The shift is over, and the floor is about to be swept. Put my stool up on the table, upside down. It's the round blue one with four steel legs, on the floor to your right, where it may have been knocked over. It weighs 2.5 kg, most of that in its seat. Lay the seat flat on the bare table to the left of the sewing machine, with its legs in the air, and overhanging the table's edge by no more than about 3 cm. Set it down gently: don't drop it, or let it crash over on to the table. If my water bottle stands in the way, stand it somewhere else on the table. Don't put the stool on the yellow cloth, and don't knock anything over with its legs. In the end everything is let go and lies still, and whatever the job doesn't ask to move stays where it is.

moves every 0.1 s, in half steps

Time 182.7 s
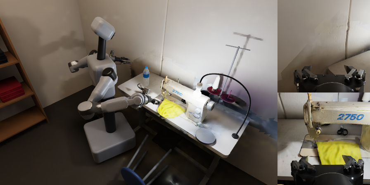C538 R538730522553556564577502436088e410703460 L476733701595526519520499402088e324725652

L508500490500504500500e505504505
L532500464497512497500e518518520
L563498428495524495500e537532539
L583494391495536493500e553542557
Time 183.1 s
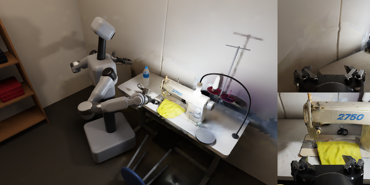C538 R538730522553556564577502436088e410703460 L484732691597524507508496400088e329729657

L594490363495544493500e567544570
L589490346497550493500e579540579
L576492341503552497500e584530582
L558498347506550499500e582518582
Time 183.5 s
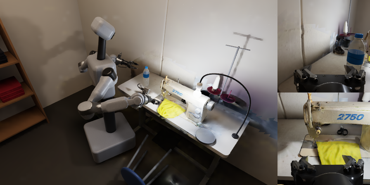C538 R538730522553556564577502436088e410703460 L500731661594521474474496404088e343736672

L541502362508546502500e578508574
L525510387509538504500e568500564
L512510417509530504500e551494548
L505508450506518501500e530494529
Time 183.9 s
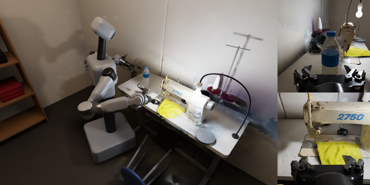C538 R538730522553556564577502436088e410703460 L504732640585525453451500413088e355736683

L502504482502506500500e512496513
L501504496
hold
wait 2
L519506490
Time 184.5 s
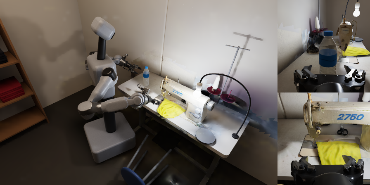C538 R538730522553556564577502436088e410703460 L505733639584525452450501413088e357736685

L535512479
L546514469e556512523
L546514469e556504527
L535512473
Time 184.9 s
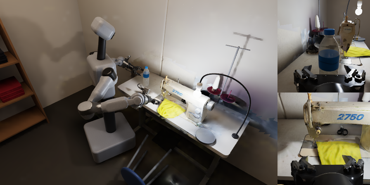C538 R538730522553556564577502436088e410703460 L513736634584525452450501413088e366738688

L529510478
L526508483e533500516
L523506487e530490523
L517506487
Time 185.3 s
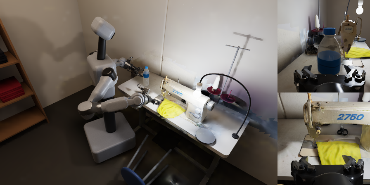C538 R538730522553556564577502436088e410703460 L518737631584525452450501413088e372739690

L513506488
L512504490502502500500
L512504492e518486520
L514502493e518482522
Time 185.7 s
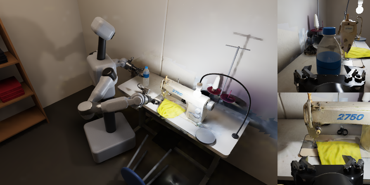C538 R538730522553556564577502436088e410703460 L521738629584525451449501414088e375738691

L510506492
L505504495500500500460
L503500497500500500460
L502498498500500500460
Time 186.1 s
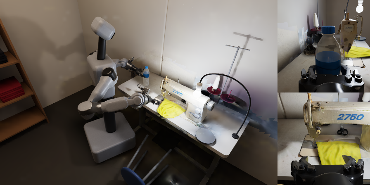C538 R538730522553556564577502436088e410703460 L522738628583526451449501414063e377738693

L502500500500500500460
L500500500500500500460
L500500500500500500460
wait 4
L500494500
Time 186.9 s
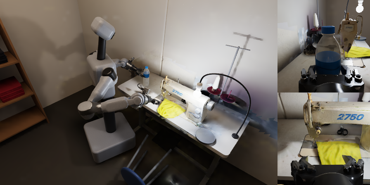C538 R538730522553556564577502436088e410703460 L522738628583526451449501414063e377737693

L500488500
L504478501
L506468499e513476523
L515462497e525474528
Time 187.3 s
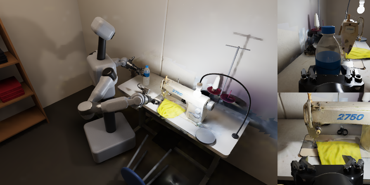C538 R538730522553556564577502436088e410703460 L523735628583527452450501414063e379736695

L519466496
L513478497
L505486497e507492508
L500494498e501492506
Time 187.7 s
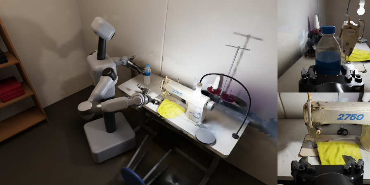C538 R538730522553556564577502436088e410703460 L525733628583527452449501414063e382734697

L500494500
L500492498
L500492498
L500494498
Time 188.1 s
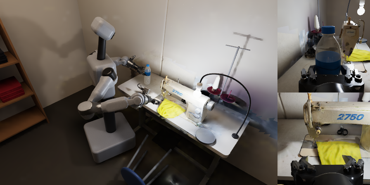C538 R538730522553556564577502436088e410703460 L525733628583527452449501414063e382734697

L500494500
L498496500
hold
hold
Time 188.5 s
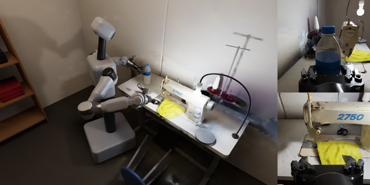C538 R538730522553556564577502436088e410703460 L525732628583526451449501414063e383734697

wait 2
L516500500
L533498499
L555496500500498500490
L570494499500496500490e572496510
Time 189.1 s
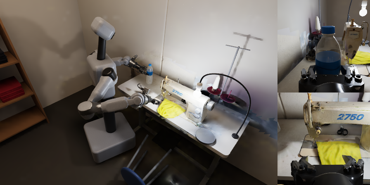C538 R538730522553556564577502436088e410703460 L533731628584526452450501413063e390736696

L549496499e551480519
L549496499500496500490
L562500499500494500490
L570496499500494500490e569494501
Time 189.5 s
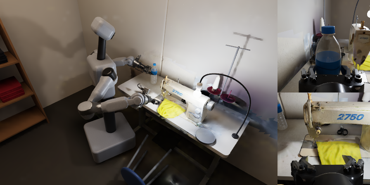C538 R538730522553556564577502436088e410703460 L544730628586525455453501412063e402735697

L570498499502492500490e569482505
L574496500502492500490
L569496495500494500490
L570498499500492500490
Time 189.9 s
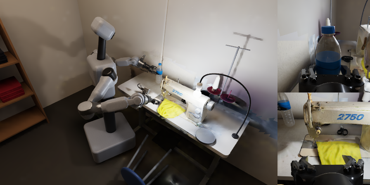C538 R538730522553556564577502436088e410703460 L558729628588525460458501409063e415734696

L573500502502488500490e567480492
L570500499502490502490e566472498
L570498497502490500490
L574500498500488500490
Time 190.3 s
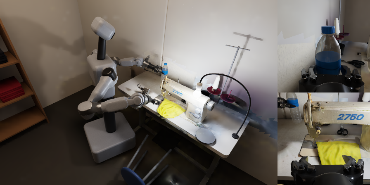C538 R538730522553556564577502436088e410703460 L572728628591526467466501406063e427731693

L564502496500490500490e557484482
L566504500502488500490e556476486
L571506503502486500490
L550506495500492500490
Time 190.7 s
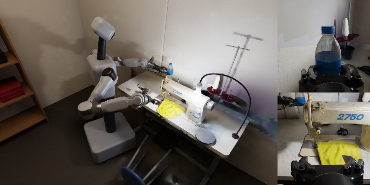C538 R538730522553556564577502436088e410703460 L585729627593526475474501404063e438729688

L541514499500492500490
L540518505502492500490e533480491
L533516497502494500490e529474496
L523516499
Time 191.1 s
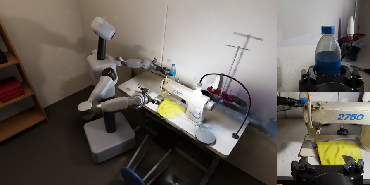C538 R538730522553556564577502436088e410703460 L592732628595525479478501402063e443727686

L515522497
L513524499
L508516500
L502514498e505488507
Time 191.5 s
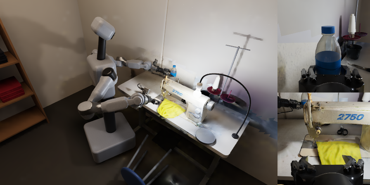C538 R538730522553556564577502436088e410703460 L593735627595525480479501402063e444726685

L500514498e502486509
L502516502
L503512505
L502512502
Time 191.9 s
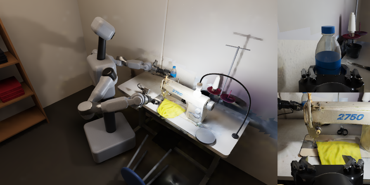C538 R538730522553556564577502436088e410703460 L594737627595525480479501402063e444725686

L500512500
L500512500
L500508500
L500504500
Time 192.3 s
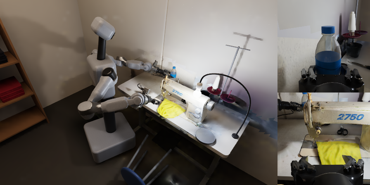C538 R538730522553556564577502436088e410703460 L594739628595525480479501402063e444726686

hold
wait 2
L500502498500500500526
L500502500500500500526
L500504500500500500522
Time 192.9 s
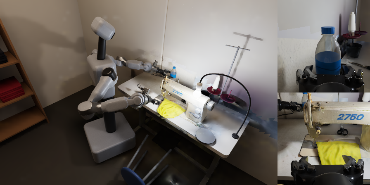C538 R538730522553556564577502436088e410703460 L594738627595525480479501402084e444726686

L500504500500500502507
L500504500
hold
hold
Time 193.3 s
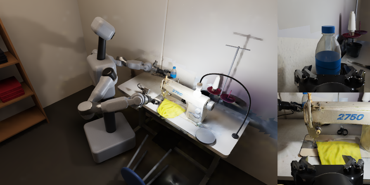C538 R538730522553556564577502436088e410703460 L594739627594526480479501402087e444726686

L485496505
L470492508
L452488512
L444486510
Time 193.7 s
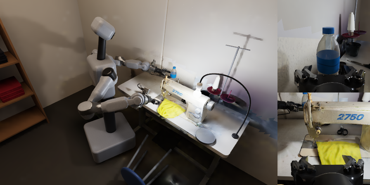C538 R538730522553556564577502436088e410703460 L587737629594526480479501402087e439726689

L462490506
L468490505
L468492507
L467492509
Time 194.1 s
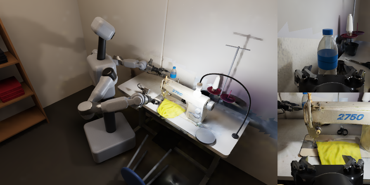C538 R538730522553556564577502436088e410703460 L581735630594526480479501402087e434726693

L472494504e481486520
L477494503e486484519
L483494504
L485494503
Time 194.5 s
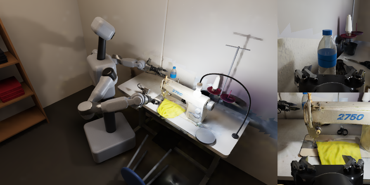C538 R538730522553556564577502436088e410703460 L577734631594526479478501402087e431724696

L485496503
L483498502
L485498505
L491500504e494488511
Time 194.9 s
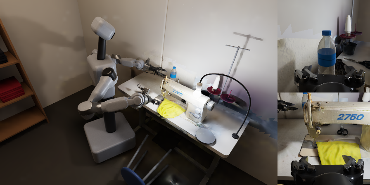C538 R538730522553556564577502436088e410703460 L574733632594526479478501402087e429724697

L495500503e498490508
hold
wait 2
Le498502500
L497498497494500501500e495508497
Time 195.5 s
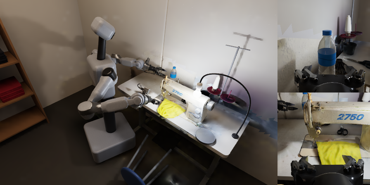C538 R538730522553556564577502436088e410703460 L574733632594526479479500402087e428724698

L495496493485502501500e490520492
L492494490479504502500e484530488
L490490492471504502500e479540483
L485486495465504502500e472548478
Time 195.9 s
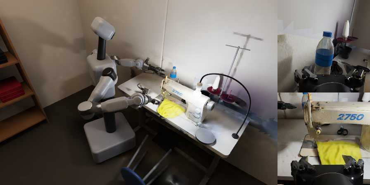C538 R538730522553556564577502436088e410703460 L572731630593523473476484404087e425729695

L482480500461502502500e467554472
L479474512455502500500e460558469
L474470523451502498500e451562463
L469468546449500497500e444562459
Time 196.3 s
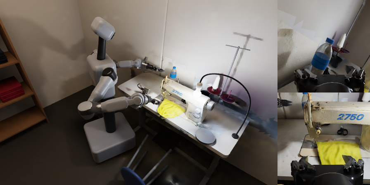C538 R538730522553556564577502436088e410703460 L567726632593512465474455415087e416741689

L463464564446498494500e437562453
L456462589445492490500e427560449
L443468610445490488500e420556444
L430472634448488486500e413552440
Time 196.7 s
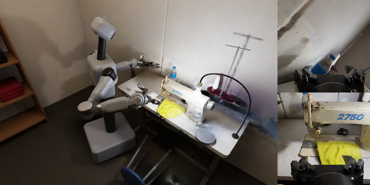C538 R538730522553556564577502436088e410703460 L557717650594492467471428437087e401752679

L415476655450482485500e409544437
L397482672453478481500e404536434
L374488681458476478500e398528433
L354496689464472480500e397518430
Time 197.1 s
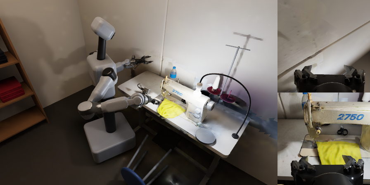C538 R538730522553556564577502436088e410703460 L535712683594470486467415458087e383758666

L332498686468468479500e395508430
L313496678474466478500e397500430
L298496666482464480500e399490431
L287488650488466481500e404482434
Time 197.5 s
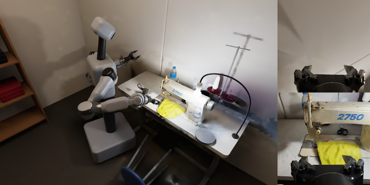C538 R538730522553556564577502436088e410703460 L498709717588455513461415465087e363758653

L281480628494466482500e409474437
L282470606500466484500e413468440
L289462583503468486500e420464444
L302452563506472489500e428460447
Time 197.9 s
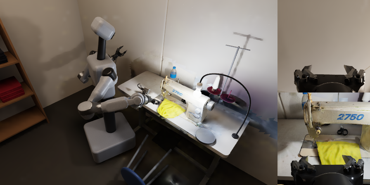C538 R538730522553556564577502436088e410703460 L456702737577444531460420456087e346752642

L318446544510476492500e437460453
L338444528511478494500e444460459
L362444515511480494500e451462463
L388448506509484496500e460466469
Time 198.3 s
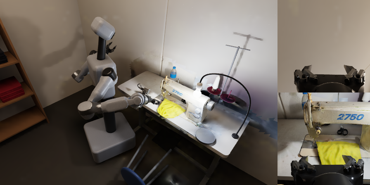C538 R538730522553556564577502436088e410703460 L425691742569438537462425445087e336744634

L412456501509488498500e470472477
L437466498509492498500e479480483
L464480498504496499500e488488491
L484494500e495494495
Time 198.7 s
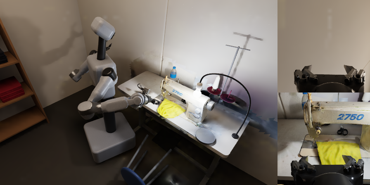C538 R538730522553556564577502436088e410703460 L415685742566435538464428440087e332741632

L494500499
hold
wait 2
R487522505502494511500e510484492
R451576516506480540500e539444472
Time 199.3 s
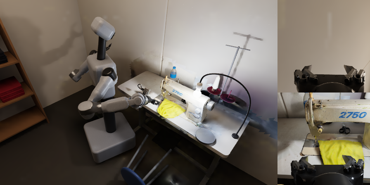C538 R535733524546558567579508439088e413700459 L414685742566435538464428440087e332741631

R402632517512466574500e580402454
R365652501516464596500e612384455
R349634477515470601500e626392468
R366596466511480588500e618420485
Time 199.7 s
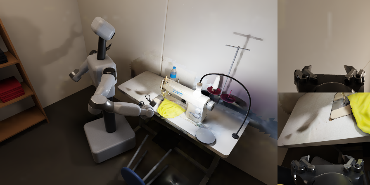C538 R508758525487560579568563463088e433681451 L414685742566435538464428440087e332741631

R415556469506490559500e581454495
R465524480501498525500e533482499
R495506493
hold
